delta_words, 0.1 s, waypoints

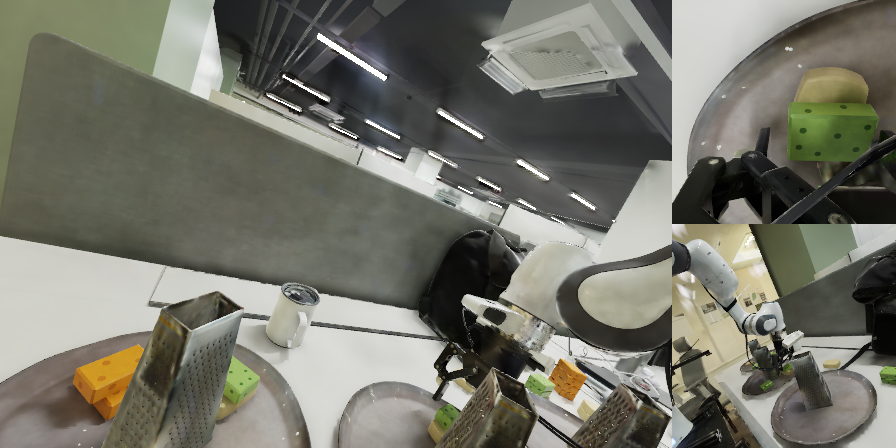R 338 303 392, -19 97 -12, 59 1 -81, 81. Camera 346, 6 16 99, 93 -36 0

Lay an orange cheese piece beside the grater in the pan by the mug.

R right 11 up 30 away 3 cw 1 close 1
